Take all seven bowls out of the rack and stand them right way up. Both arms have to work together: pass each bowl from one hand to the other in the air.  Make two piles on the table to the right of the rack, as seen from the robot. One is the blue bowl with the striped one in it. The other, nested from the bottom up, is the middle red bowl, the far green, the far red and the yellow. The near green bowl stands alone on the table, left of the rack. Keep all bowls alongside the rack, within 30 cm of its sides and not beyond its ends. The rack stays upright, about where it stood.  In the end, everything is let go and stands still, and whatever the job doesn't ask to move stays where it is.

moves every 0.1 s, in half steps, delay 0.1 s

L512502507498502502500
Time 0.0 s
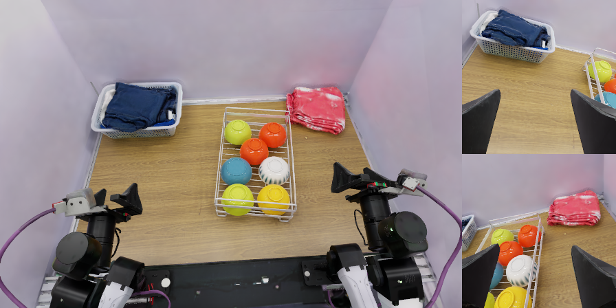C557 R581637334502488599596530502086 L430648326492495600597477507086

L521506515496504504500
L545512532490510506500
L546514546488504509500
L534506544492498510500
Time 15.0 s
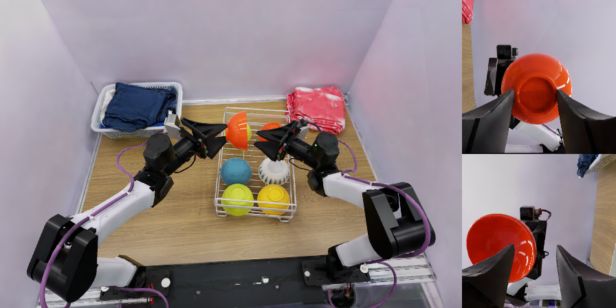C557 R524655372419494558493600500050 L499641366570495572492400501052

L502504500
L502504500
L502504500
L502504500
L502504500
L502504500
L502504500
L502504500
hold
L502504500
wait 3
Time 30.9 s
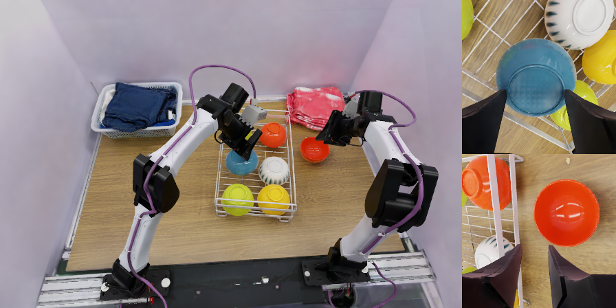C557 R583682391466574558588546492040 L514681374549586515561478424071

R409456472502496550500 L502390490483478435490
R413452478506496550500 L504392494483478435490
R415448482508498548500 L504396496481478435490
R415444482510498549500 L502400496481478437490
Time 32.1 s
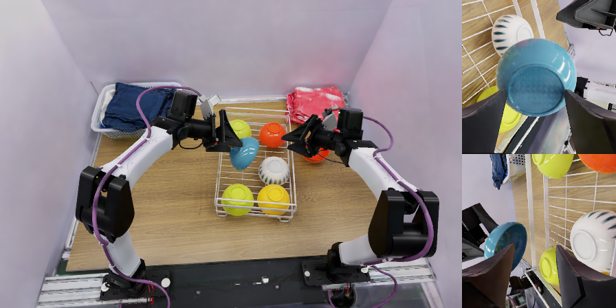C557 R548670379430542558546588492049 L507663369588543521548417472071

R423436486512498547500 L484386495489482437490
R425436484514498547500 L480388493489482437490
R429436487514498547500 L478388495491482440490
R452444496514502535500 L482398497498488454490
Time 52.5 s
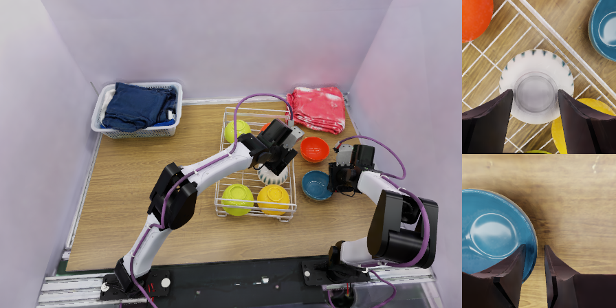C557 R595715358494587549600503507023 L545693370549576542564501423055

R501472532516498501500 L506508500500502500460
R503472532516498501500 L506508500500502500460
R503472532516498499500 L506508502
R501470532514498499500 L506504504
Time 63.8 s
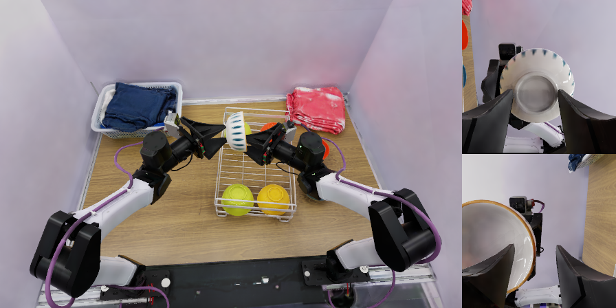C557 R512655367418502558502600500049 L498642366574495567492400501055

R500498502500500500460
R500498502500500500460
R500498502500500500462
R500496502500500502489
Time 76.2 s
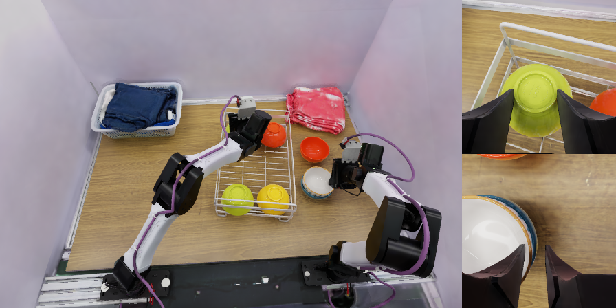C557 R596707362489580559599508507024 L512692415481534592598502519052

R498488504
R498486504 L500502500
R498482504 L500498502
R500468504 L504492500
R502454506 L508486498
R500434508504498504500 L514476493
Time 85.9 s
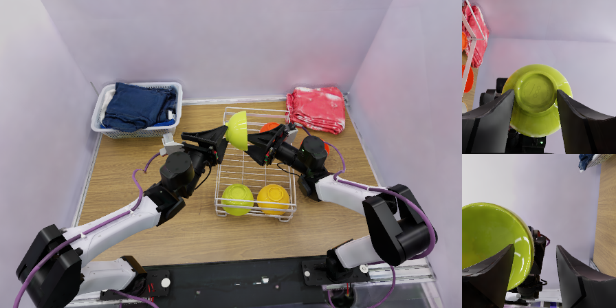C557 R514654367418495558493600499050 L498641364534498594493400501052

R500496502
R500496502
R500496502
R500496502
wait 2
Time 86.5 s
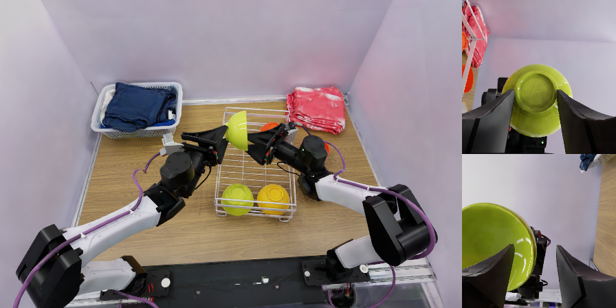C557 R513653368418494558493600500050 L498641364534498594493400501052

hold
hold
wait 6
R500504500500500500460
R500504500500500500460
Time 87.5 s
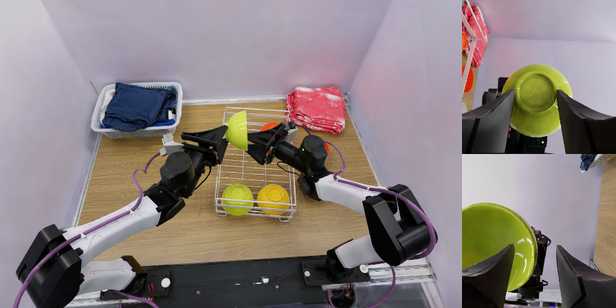C557 R513653368418494557493600500044 L498641364534498594493400501052

R500504500500500500462
R500502500500500500489
hold
hold
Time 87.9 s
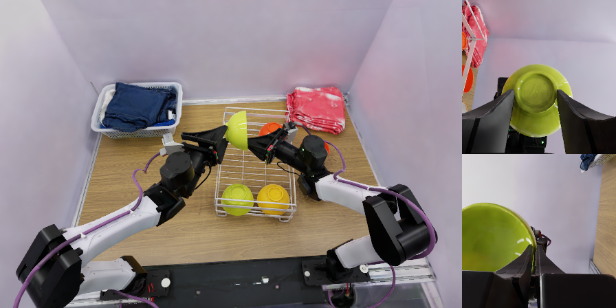C557 R513653368418494557493600500005 L498641364534498594493400501052

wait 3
L500500500500500502516
L500500500500500502516
L500500500500500502515
hold
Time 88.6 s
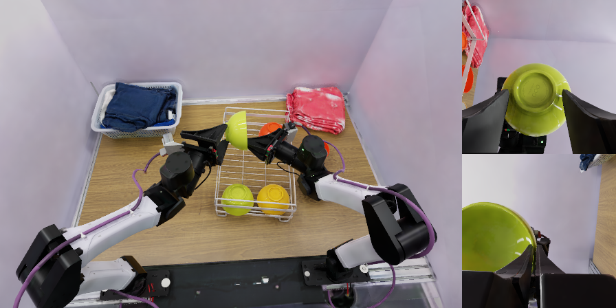C557 R513654368418495557493600499005 L498641364534498594493400501066

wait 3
R506498500500502498496 L494500500
R510498500 L490502500
R526500503501502488496 L480504503500502504500
R544500508501502480496 L470506507502502506500
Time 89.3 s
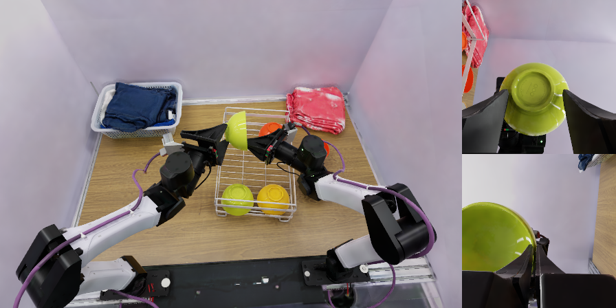C557 R514655368418496557494600499005 L498641364534498594493400501066

R565500513499502468496 L469514517505506516500
R577500518500500460496 L477522525509508524500
R579504518500498454496 L504540534510516537500
R579514514496496452496 L528548541514520545500
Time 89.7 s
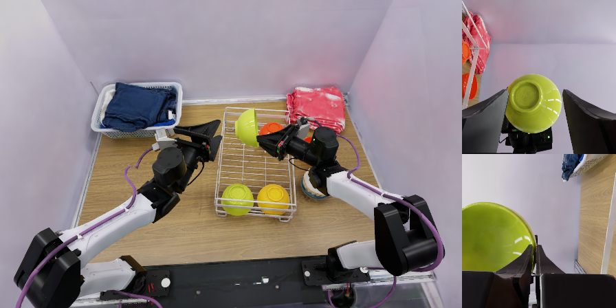C557 R526654373422508561510600500005 L492641368534498594500400497067

R578530510492494450496 L552552550516524551500
R578536508490492447496 L564540551522524553500
R580536506490492447496 L568526549526524551500
R580540508490492447496 L566524549528524551500
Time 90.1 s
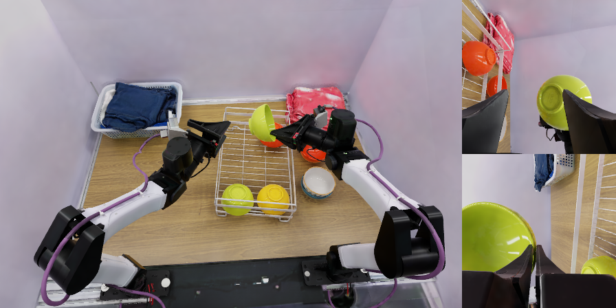C557 R539655378427526563533594499005 L501650377544504590525403492067

R580548508486492449496 L564528549528522553500
R582554508484492449496 L564534549528522553500
R582550508486494449496 L564540549525522555500
R584546510488496449496 L566544547523522555500
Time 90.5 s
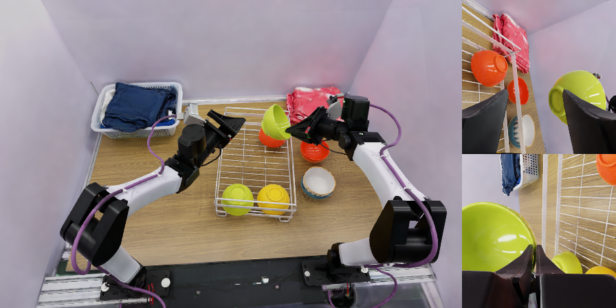C557 R550659382434543562552585497005 L509654385550505586543412480067

R586546510488498449496 L568550543521522557500
R588544512490498449496 L568558541519522559500
R590546512490498447496 L570564537517522559500
R589546514490498447496 L570570537517524561500
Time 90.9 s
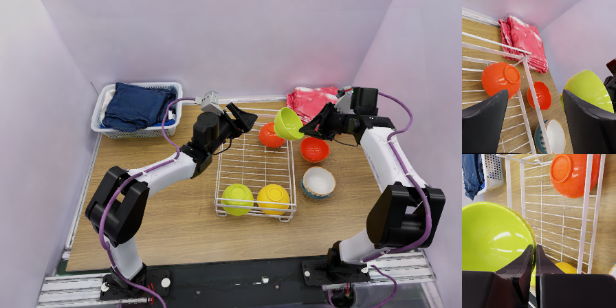C557 R563664386447558561571570495005 L519658394555508583561428467067

R589546514490500447496 L568574537515522561500
R589546516490500449496 L566576537515522561500
R591548516490500449496 L564578535515522561500
R591546518490500447496 L563580533515522563500
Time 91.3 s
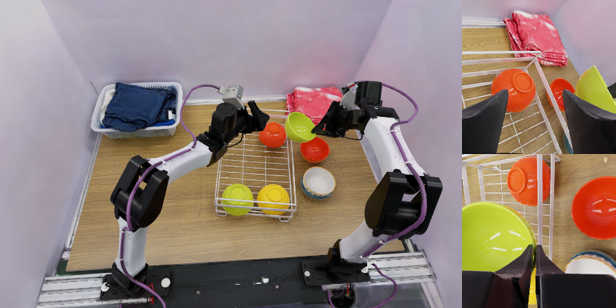C557 R577671391465572560587548493005 L531665403560516579574452453067

R589552518492502450496 L559582533513522561500
R585554518492502452496 L555584531513520561500
R565540513494502464496 L537574518508516548500
R557540515497502472496 L528572509506514542500
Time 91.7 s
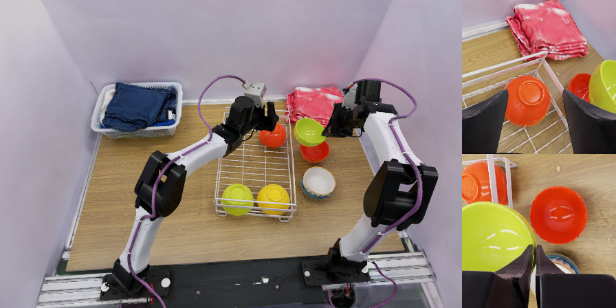C557 R587678393480580557595530491005 L540671409561523576579474444067

R549534516501500478496 L520566507502512536500
R545532518503500480496 L520554511505510532500
R539538512501502484496 L518550509503510528500
R528538505496502490496 L512546501501508522500
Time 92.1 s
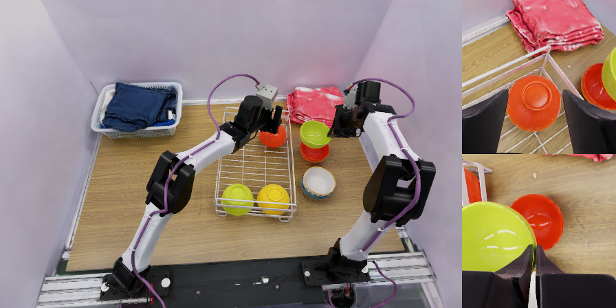C557 R593682396489581558598519492005 L544677411561529573578488439067

R522536501496502494496 L508544498499506520500
R518530501496502494496 L508538498499504516500
R516530499 L508534500499504514500
R516532499 L508534500499504512500
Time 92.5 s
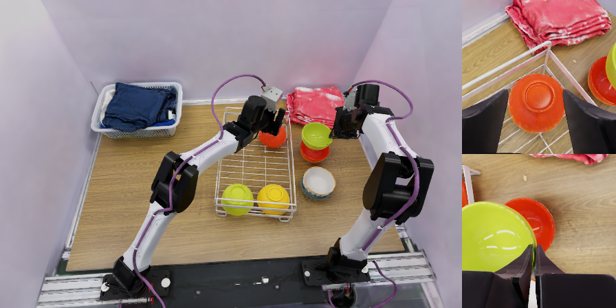C557 R595685397492581558598516491005 L545680412561532572577496437067

R516534499 L508536500499504512500
R516534499 L508536500499504514500
R514530497 L508534500497504512500
R510524494 L506530496498502510500
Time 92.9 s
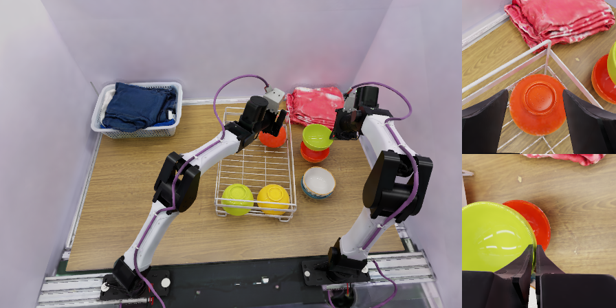C557 R597688398493581558598515491005 L546682413561534572576499435067

R506518494 L504526496496502506500
R506516494 L502526494496500506500
R504516494 L502524496
R504516492 L502522496
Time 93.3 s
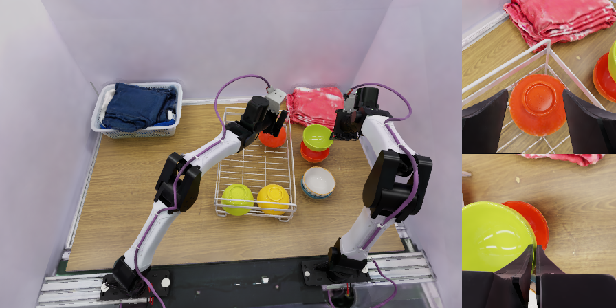C557 R597688398493581558599515491005 L546683413561535571576501435067

R504514492 L504520496
R504510494 L502514496
R502504498 L500506498
hold
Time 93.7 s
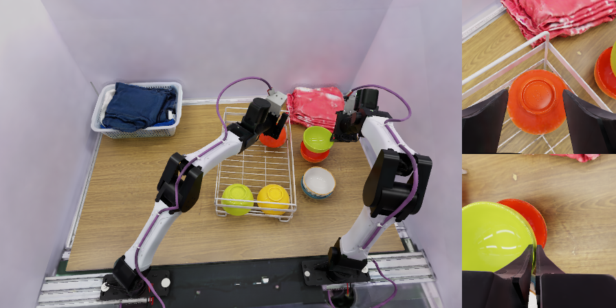C557 R598690397493582557598515490005 L547686412560537571576501435067

L500496502
L500496502
L500496502
L500496502
L500496502
L500496502
L500496502
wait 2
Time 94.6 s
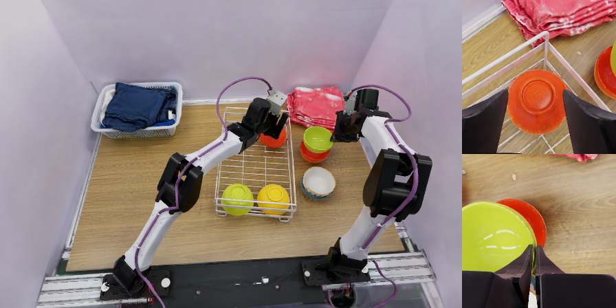C557 R598690397493582557598515490005 L547686412560537571576501435067

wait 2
R500506500 L500506500
R500514500 L500510500
R502530500500498498496 L500522498
R502544502 L500534498
R502538504 L500534498
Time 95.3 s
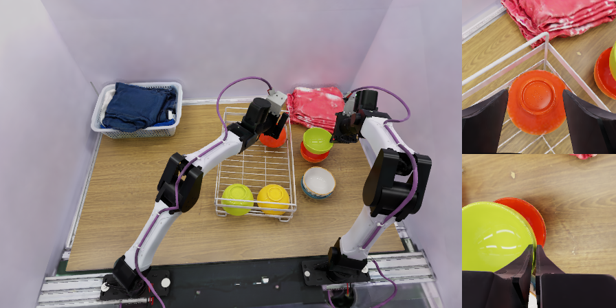C557 R598693397493583556598514490005 L547685412560536571576501435067

R504532510 L500544496
R505522514506500496496 L498544496
R505520514506500496496 L498546496
R505522512506500498496 L498548494
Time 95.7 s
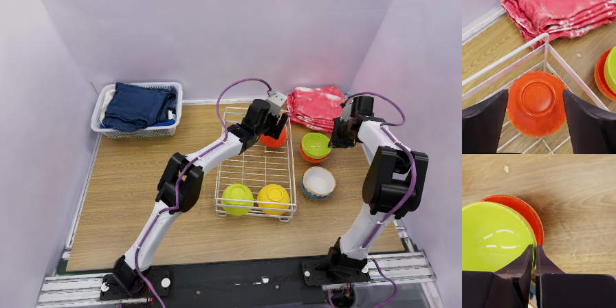C557 R598698396493584554599514490005 L547686412561535571576501435067

R504518510 L498546494
R502518508 L498542494
R502516508 L498538494
R502520506 L498538494
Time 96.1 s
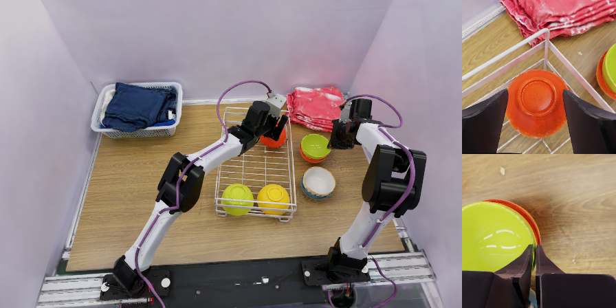C557 R598701397494583555599514490005 L547688412561535571576501435067

R502516506 L498538494
R502516504 L498538494
R500516502 L498540492
R500514500 L496538492
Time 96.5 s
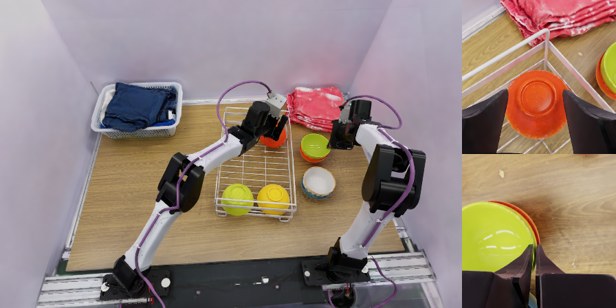C557 R598702398494582557599513491005 L547688413561535571576501435067

R500514500 L496536492
R500516498 L498530494
R500514498 L500512496
R500514498
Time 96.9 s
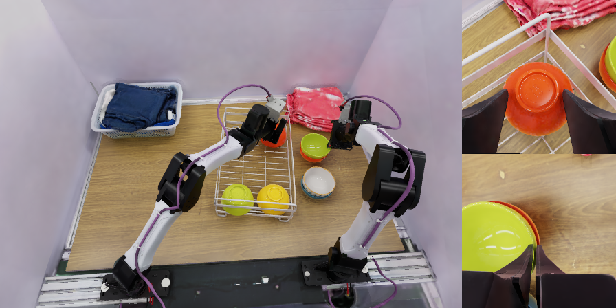C557 R598702398494582557599514491005 L547693412560537571576501435067

R502514496
R502514494
R502512494
R502512494
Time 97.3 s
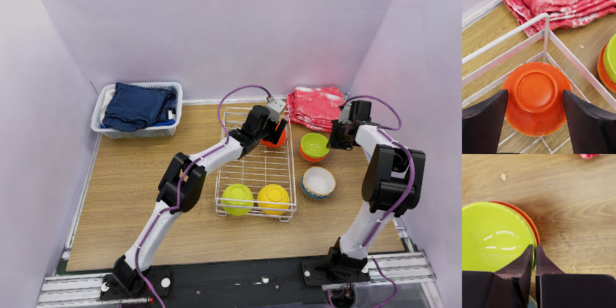C557 R598702398494581558599514491005 L547693412560537571576501435067

R502512494
R502512494494500498520 L500500500500500500460
R500512494494500498520 L500500500500500500460
R500512492496500500517 L498504498498500500460
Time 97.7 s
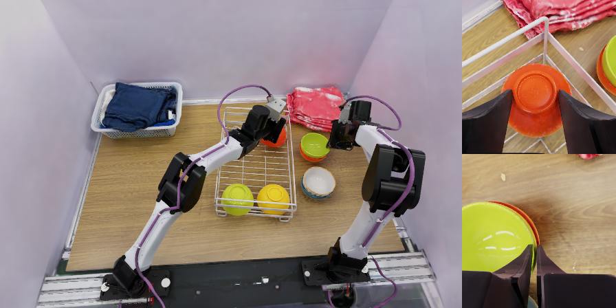C557 R599704398494582556599514491022 L547692412561535571576501435051

R500494496 L496510498496500502460
R500478502 L496510498496500502460
R500476506 L496510498496500502460
R500476506 L496510498
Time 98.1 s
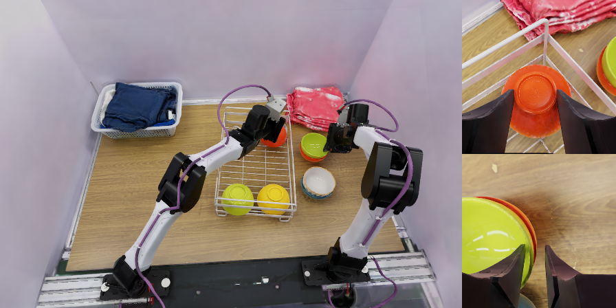C557 R598707397494584554599513491023 L547692412561535571576501435051

R500474506 L496506498
R500472504 L498504500
R502458504 L496498498
R504450504 L494492496
R502434504502500502500 L490480492
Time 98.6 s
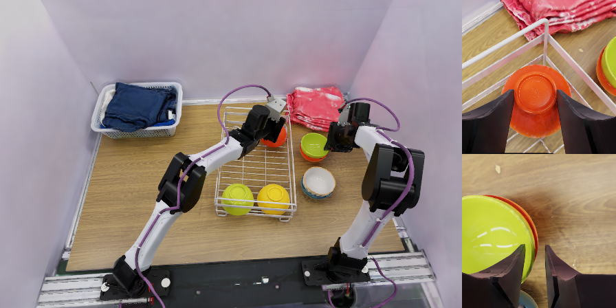C557 R598703397494583555599513491023 L547692412561535571576501435051

R500420504502500506500 L487466485
R488414497501500516500 L483446481
R474416491501500524500 L479424479
R457428480500498536500 L479398479498498498490
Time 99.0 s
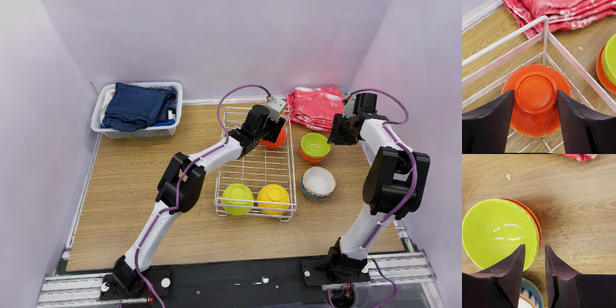C557 R599693398492582557599515492023 L546691411560537571576501435052

R441438475500498542500 L481370481498496490490
R429446473500500548500 L481352479499494474490
R443460483498500538500 L489354487503494472490
R439460483500502540500 L489340485506490460490
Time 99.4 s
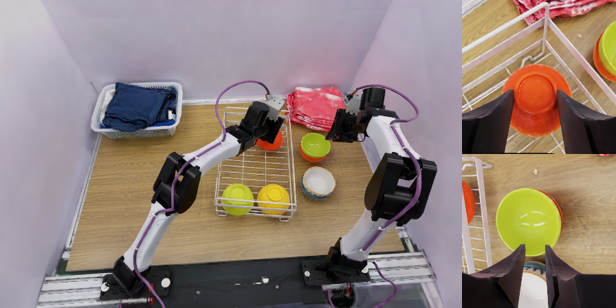C557 R593684394480579558595529493023 L543689407558544568577498436052

R455476488499502532500 L492356494510492464490
R443470485498500536500 L481364485504490456490
R433468479498500542500 L475360483503486444490
R419468472498498548526 L465352474501482434490
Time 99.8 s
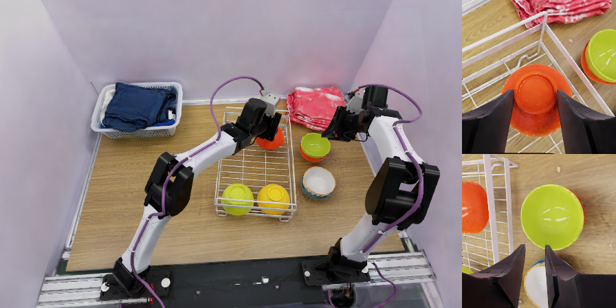C557 R587679393470575559591541494023 L541683403558543569579488440052

R435478475496500540526 L476348489509484440490
R453488486497500528519 L492344508518490451490
R468494499497500518500 L507354518524494461490
R452490492499498526500 L492368504516492455490
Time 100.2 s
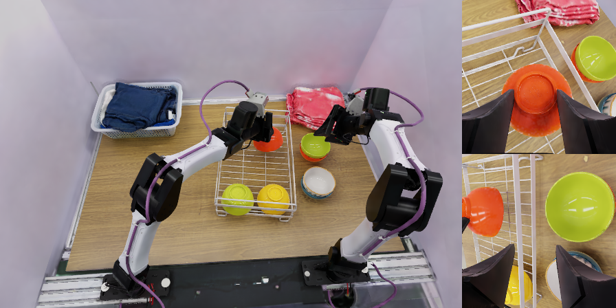C557 R581676390460570559584554493049 L537677399559538571581472448052

R435482485498498536500 L475368485509486446490
R417472476500496544500 L459358472503482434490
R433472487502496536500 L469346487511484440490
R452478496503498526500 L486344505518488449490
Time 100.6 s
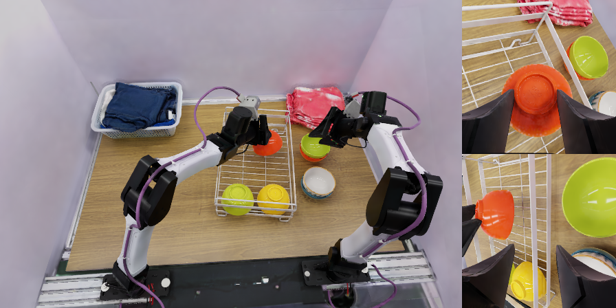C557 R575674387452566558578562492049 L533677394559538572580460455052

R450478498503498530500 L482348503518486447490
R434478489500498538500 L469366487511484442490
R417472478502496546500 L453370470503480436490
R409460478504496550500 L447354470503476428490
